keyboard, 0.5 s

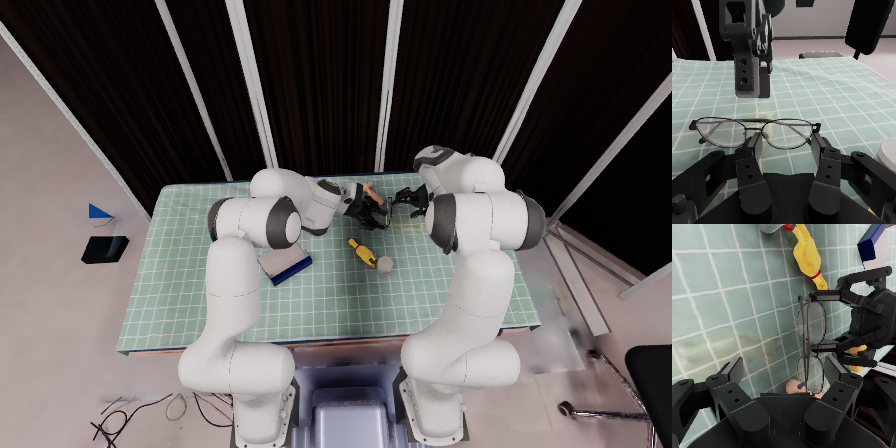R 224 1080 781, -57 82 5, -81 -57 14, 85. L 150 1097 753, 88 45 -13, -14 -2 -99, 51. Camera 1187, -2 83 56, 100 2 0

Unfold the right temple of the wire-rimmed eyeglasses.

R> a1 f1 w1 L> d3 w1 x40
